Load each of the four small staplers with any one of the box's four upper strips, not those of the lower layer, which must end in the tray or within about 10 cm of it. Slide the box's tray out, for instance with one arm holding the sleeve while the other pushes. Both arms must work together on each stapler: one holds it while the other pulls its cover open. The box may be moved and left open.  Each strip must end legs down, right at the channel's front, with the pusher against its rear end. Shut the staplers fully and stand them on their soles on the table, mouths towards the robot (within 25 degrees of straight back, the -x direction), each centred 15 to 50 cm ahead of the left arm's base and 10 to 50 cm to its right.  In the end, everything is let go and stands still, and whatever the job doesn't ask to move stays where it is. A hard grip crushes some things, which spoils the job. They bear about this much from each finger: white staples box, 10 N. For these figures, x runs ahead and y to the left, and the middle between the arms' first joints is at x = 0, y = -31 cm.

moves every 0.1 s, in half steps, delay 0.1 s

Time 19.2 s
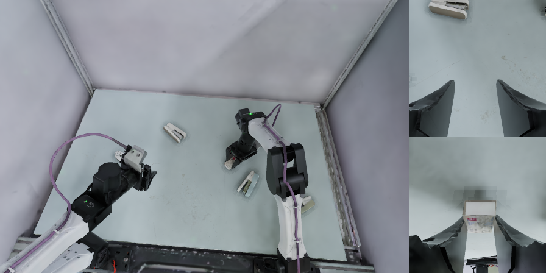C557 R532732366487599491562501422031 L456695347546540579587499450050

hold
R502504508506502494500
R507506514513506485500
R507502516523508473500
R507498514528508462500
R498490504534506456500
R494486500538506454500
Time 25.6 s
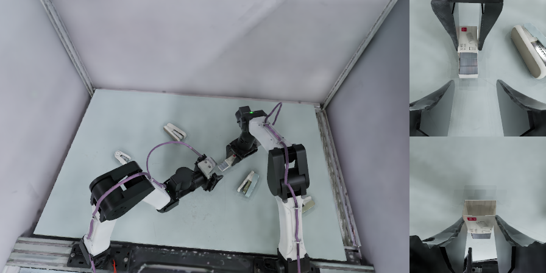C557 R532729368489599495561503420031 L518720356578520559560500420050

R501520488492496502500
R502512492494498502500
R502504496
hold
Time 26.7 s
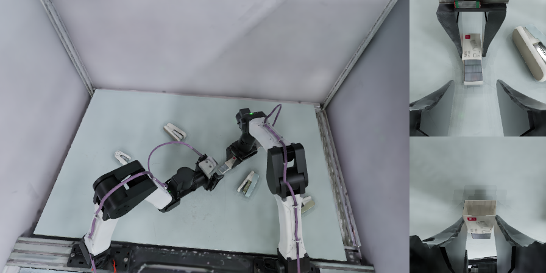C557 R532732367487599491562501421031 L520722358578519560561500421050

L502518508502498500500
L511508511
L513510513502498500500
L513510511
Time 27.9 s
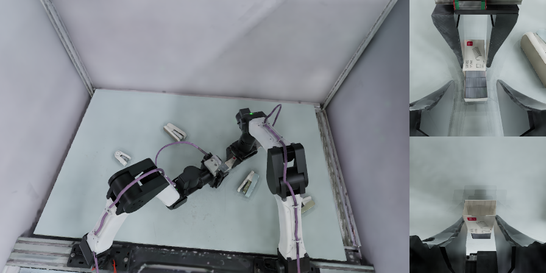C557 R532732367487599491562501421031 L525725363577516561562501422050

L496520496496500506495
L494520496496500506495
L496518496496500506495
L496516496496500506495
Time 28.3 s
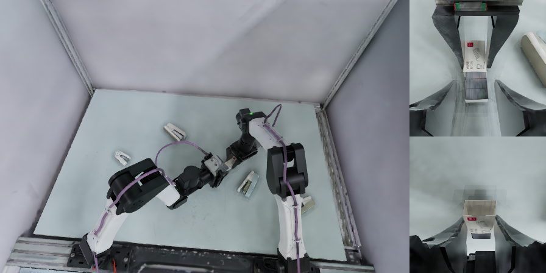C557 R532732367487599491562501421031 L525725363577517561562501422044

L496512498498500504495
L498508498498500504495
L498504498500500502495
hold
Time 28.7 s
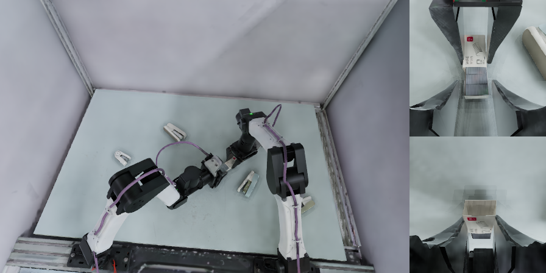C557 R532732367487599491562501421031 L524727362577519561562501422037

hold
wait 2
L500498500502500500495
L500498500502500500495
hold
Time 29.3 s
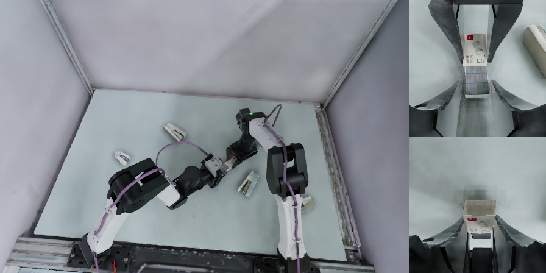C557 R532732367487599491562501421031 L524727362577520561562501422032

hold
hold
hold
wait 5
L500500500500500500495
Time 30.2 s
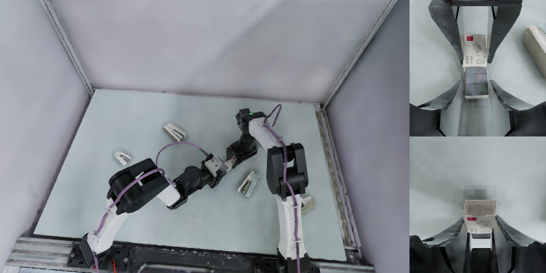C557 R532732367487599491562501421031 L524727362577519561562501422031

L498502500500500500495
hold
hold
hold
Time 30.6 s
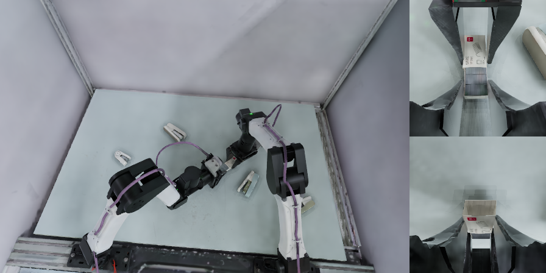C557 R532732367487599491562501421031 L524727362577519561562501422028

hold
L498502500498500500495
L498502498498500500495
L498502498498500500495
L498502498498500500508
hold
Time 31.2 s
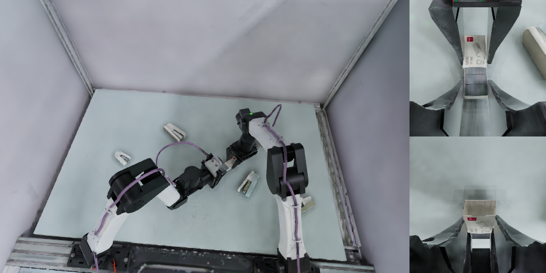C557 R532732367487599491562501421031 L524727362577519561562501422027

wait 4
R504498502
R506498502500498498500
R512498505
R519498509498498498500
R527498515
R535498522
R542500528 L498504500
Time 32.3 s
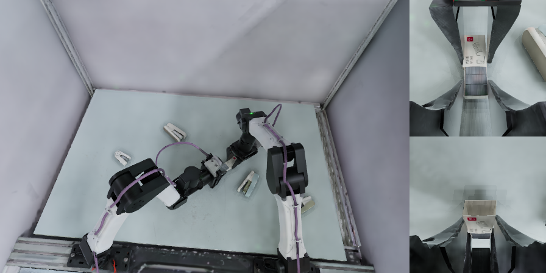C557 R533732367487599490562500422031 L524727362577518561562501422027

R546502532 L498506500
R548502533506500496500 L498506500
R552502537508500494500 L500506498
R546502534506500494500 L500504500
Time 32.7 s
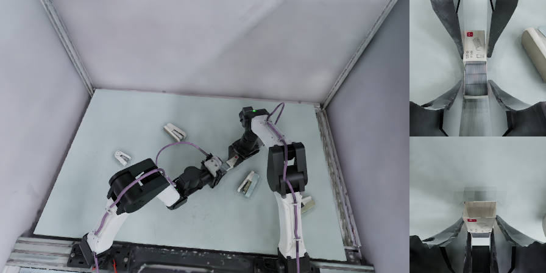C557 R535731369485598488562500421031 L524727362577518561562500421028

R534504530506498496500
R523508521 L502488504
R519512515 L504484506506500496500
R515510513 L504484506506500496500
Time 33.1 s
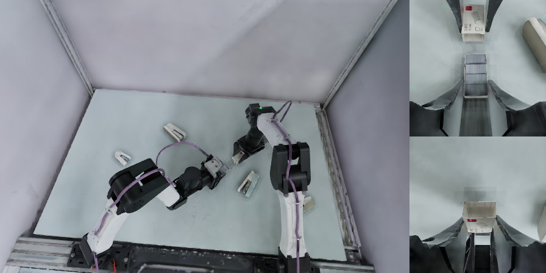C557 R540731372486599491561502421031 L524729361577522560562500421028

R513508511 L504484506506500496500
R510508507 L506484506506500496500
R510508505 L506484504506500496500
R508508508 L506484504504500496500
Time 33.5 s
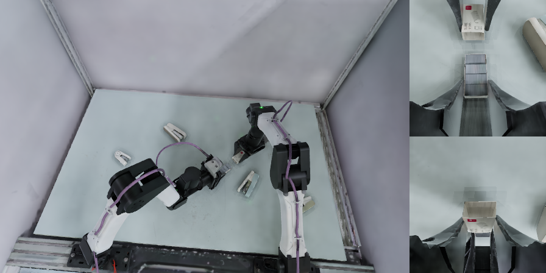C557 R540731373486599491561501421031 L524729361577522560562501421028

R508508508 L504486504
R508508506 L504490504
R508506502 L504492504
R504502500 L504492502
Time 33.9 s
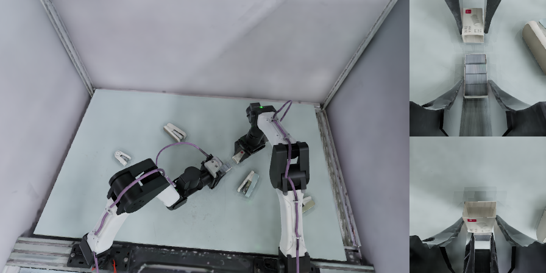C557 R541732374487599491562501421031 L524728362577520561562501421028

L504494502
L502494502
L502494502
L502494502
L504494502
L502496500
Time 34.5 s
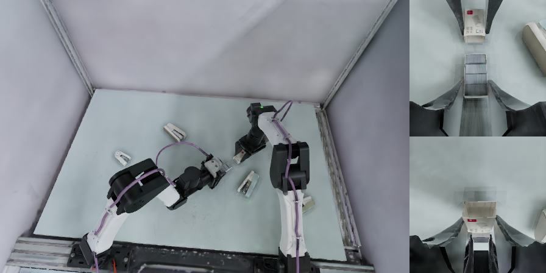C557 R542732374487599491562501422031 L524728362577520561562501421028

hold
hold
hold
R504488498496506500500 L500500494496504504500
R510476493494512500500 L501500488494508508500
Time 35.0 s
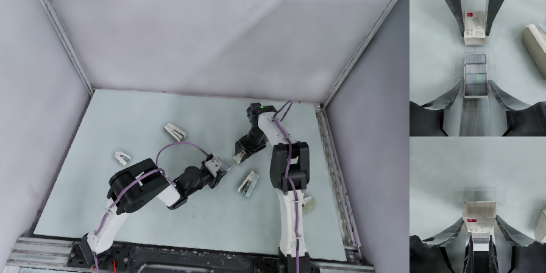C557 R542732374487599491562501422031 L524727362577519561562501421028

R520462505494522502500 L505484488492520508500
R529452512494532502500 L513468487493532510500
R540462536500542504500 L516464507494544508500
R547482550504548506500 L514468529494550508500
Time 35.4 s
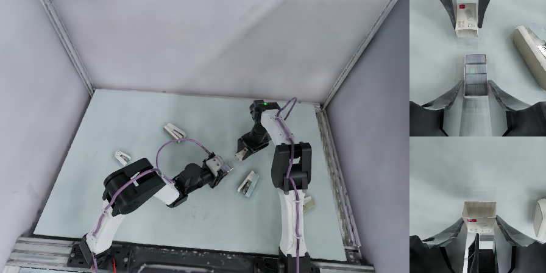C557 R544727376487599491556500417031 L526724361581522554556501417028

R551518547500552508500 L506492544493556510500
R551544547499554510500 L502516542489560515500
R534542540501542510500 L501534516487552515500
R532534536500540508500 L501558510483554517500
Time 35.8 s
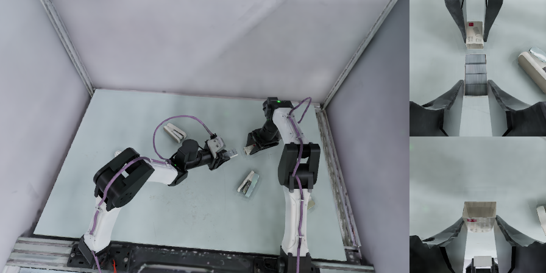C557 R554728381485599494537500407031 L528712373591518538538504408028

R532526532500538508500 L498582508479558521500
R532518528500536508500 L497584522477562523500
R529514526500530508500 L490578535477560521500
R521514523502520508500 L485574527477556519500
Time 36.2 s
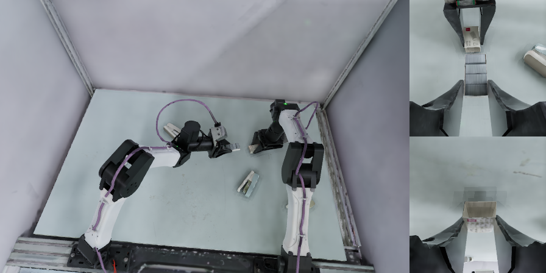C557 R559732385483598496522500402031 L531713381596522517516505401028

R511512517504512506500 L487576517477552517500
R499512514504506506500 L488582507477546517500
R492512508502506506500 L486582505477542515500
R492512502500504506500 L486580507481534513500
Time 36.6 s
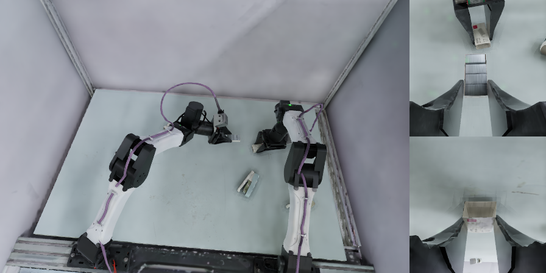C557 R562734387482598498517501401031 L533714391597525498496507400028

R490512501498504506500 L487578511482528509500
R492512498498504506500 L486590505484518507500
R492512498498504506500 L486602501484512505500
R492512498498504504500 L483602487482508505500
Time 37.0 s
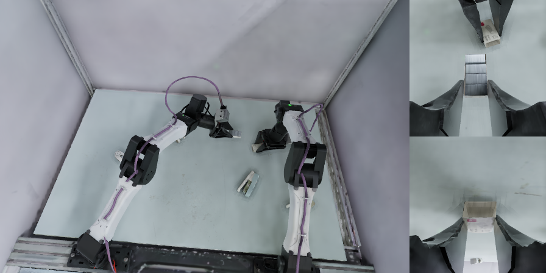C557 R562734387482598498517502401031 L534717397596526490487511401028

R492512498498504504500 L483588485482508505500
R492512498498504504500 L483568485484506503500
R496510498 L485554487486506503500
R498510498498502500519 L485548487486506503500
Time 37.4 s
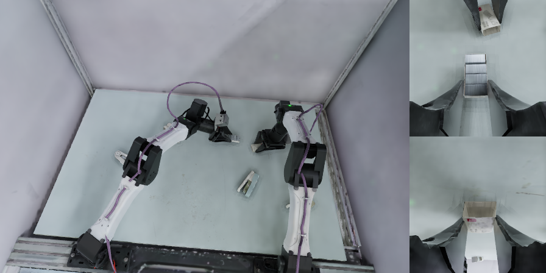C557 R562734387480598499515502401031 L534724397595528489486508401028

R500510498498502498519 L485550485486506503500
R502508496498500498515 L483550485484506503500
R503510486494498496500 L483550483484506503500
R501510484494496496500 L483550483484506503500
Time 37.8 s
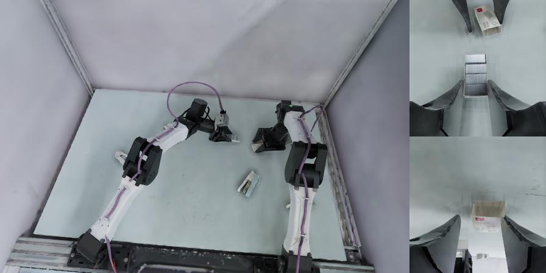C557 R561734389478597502513505401049 L534724397595528489486509401028

R503512484492496496500 L483550483484506503500
R501494474490496497500 L485548485486506503500
R500476466486498497500 L487536489488504503500
R503460476490498497500 L491516490492502502526
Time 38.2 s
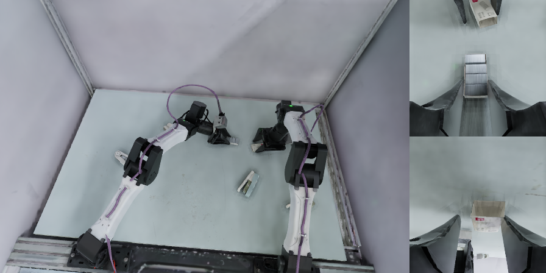C557 R561734389478597502513505401049 L533729396595527486484505401028

R503444486496498496500 L496510492494500504526
R502444502 L498510494496500504520
R501448512506496498500 L500508496
R501456510506496498500 L500508496
